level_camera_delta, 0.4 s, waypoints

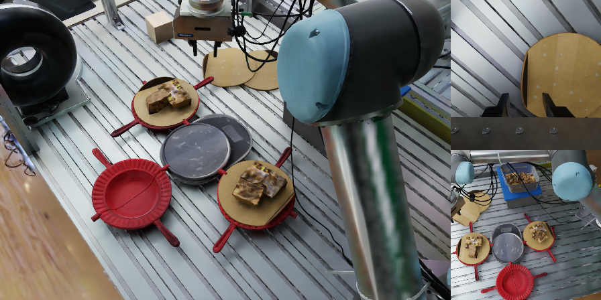R -38 676 810, 0 100 1, 100 0 -8, 43. Camera 729, 2 81 59, 100 -2 0

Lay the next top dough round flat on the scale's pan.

R500533501500500500501
